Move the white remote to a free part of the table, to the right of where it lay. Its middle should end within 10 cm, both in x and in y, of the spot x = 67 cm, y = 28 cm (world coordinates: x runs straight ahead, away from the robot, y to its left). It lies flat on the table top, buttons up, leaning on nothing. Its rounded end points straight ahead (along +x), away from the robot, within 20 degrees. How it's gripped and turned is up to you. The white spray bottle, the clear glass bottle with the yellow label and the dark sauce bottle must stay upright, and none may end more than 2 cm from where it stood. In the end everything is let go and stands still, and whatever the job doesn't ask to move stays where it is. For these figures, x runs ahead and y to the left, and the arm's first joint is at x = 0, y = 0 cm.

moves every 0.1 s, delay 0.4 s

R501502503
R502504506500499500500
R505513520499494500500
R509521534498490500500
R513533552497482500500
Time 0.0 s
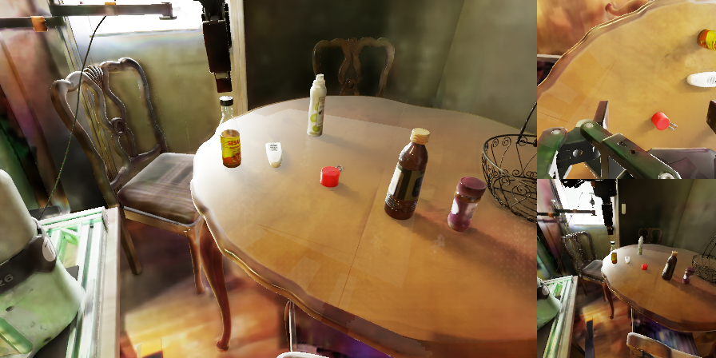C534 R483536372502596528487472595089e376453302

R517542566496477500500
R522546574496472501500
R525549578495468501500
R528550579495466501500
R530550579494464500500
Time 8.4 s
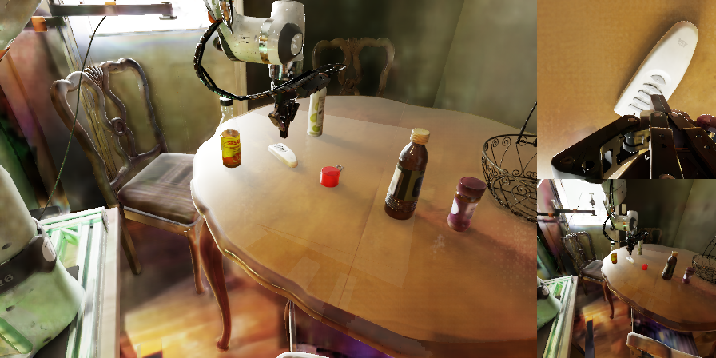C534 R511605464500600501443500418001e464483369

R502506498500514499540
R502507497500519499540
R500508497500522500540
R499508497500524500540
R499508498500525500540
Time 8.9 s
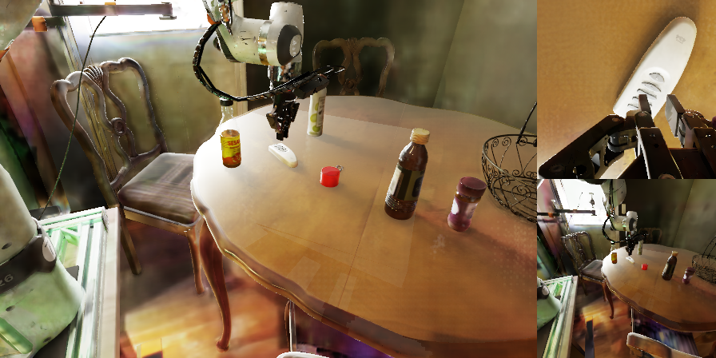C534 R510606464500600500438500422030e463484370

R500510498500525500531
R500512498501524500522
R500519498501517500512
R500525498501510500500
R500527498501505501500
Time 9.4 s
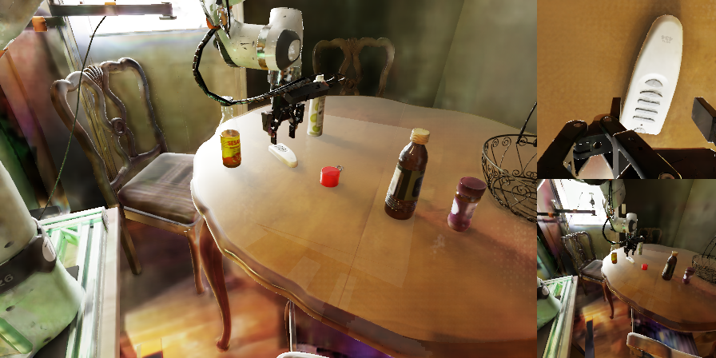C534 R510609463500600499418500443076e462485372

R500526499
R501520500
R502514502
R502508502
R502504502
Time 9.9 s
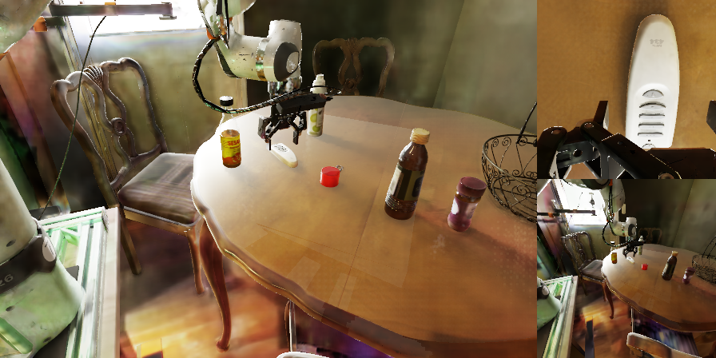C534 R510616462500600499411500455089e462487374

R502501502
R502500501
hold
hold
hold
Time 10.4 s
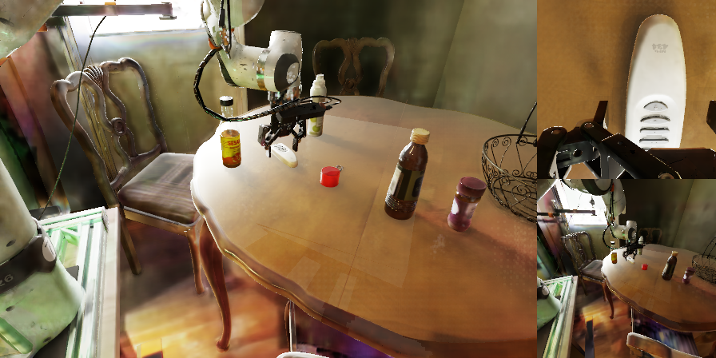C534 R510621462499600499410499456089e463491375

hold
hold
hold
R499500500500500500460
R499500500500500500460
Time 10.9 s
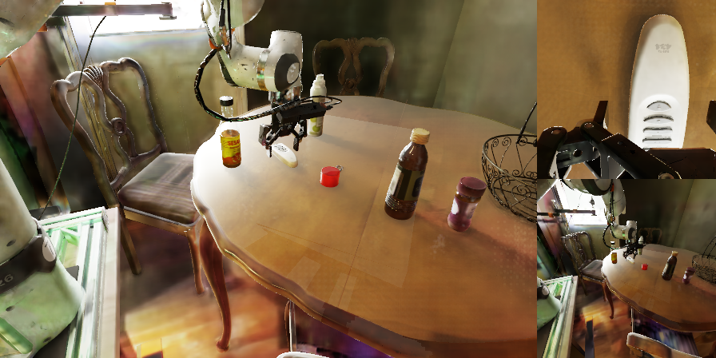C534 R510621463500600500410500456089e463491375

R499500500500500500460
R500500500500500500460
R500500499500500500460
R500499499500500500460
R500499499499500500460
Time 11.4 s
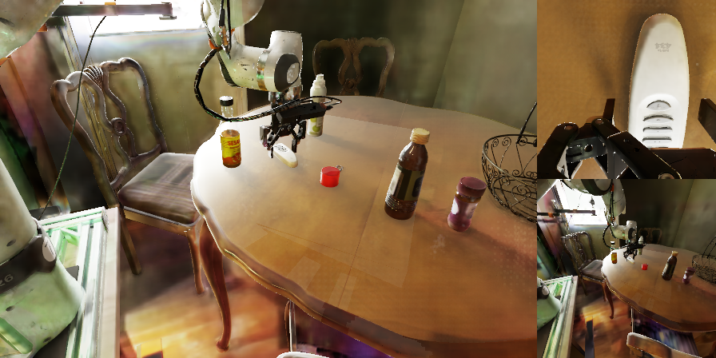C534 R510621463500600500410500456072e463491375

R500499499499500500460
R500499499499500500460
hold
R500498499
R501496498
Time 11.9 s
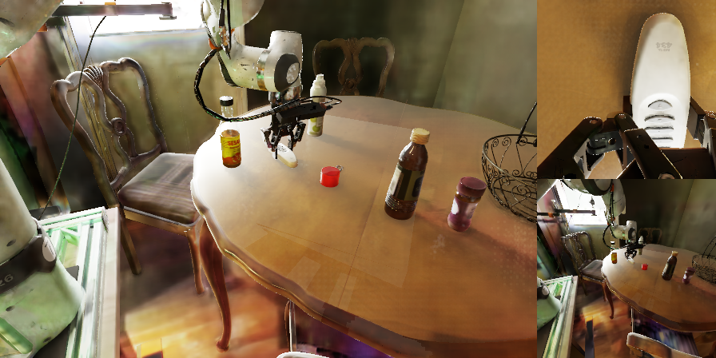C534 R510621463500600500410500456049e463491375

R504491496499493500490
R507485494499487500490
R509478491499476500490
R512472488499468500490
R512469487500461500490
R510467487500457500490
R507468487499455500490
R504469487499455500490
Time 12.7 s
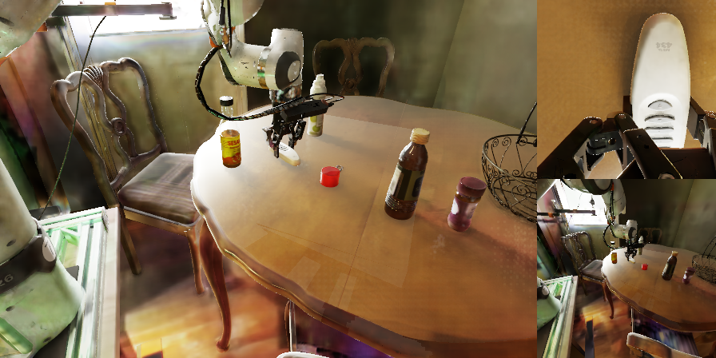C534 R512619462500600500416500446049e463490374

R501470488499454500490
R500470489499454500490
R501478488499455500490
R503486486499455500490
R506496484499458500490
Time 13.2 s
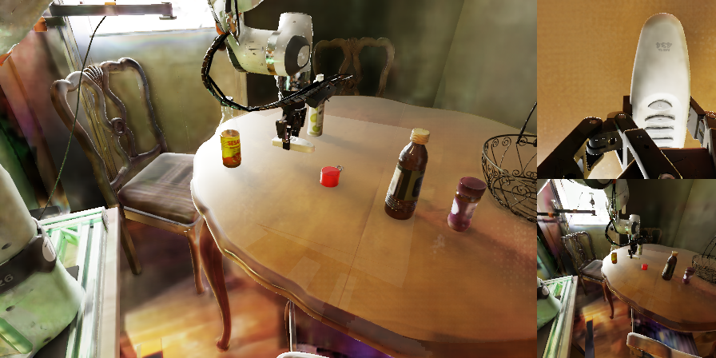C534 R517609461500600500457500410049e466486369

R508504483499460500490
R509507484500466500490
R509508486500470501490
R508506489501477501490
R507503492501481500490
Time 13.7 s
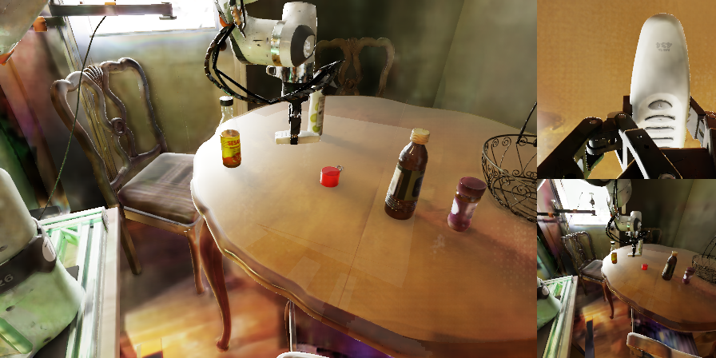C534 R519606458501600499506499400049e468485365

R505500496501487500490
R503498499502490500490
R501496501502493500490
R501496501502495500490
R502496501502496500490
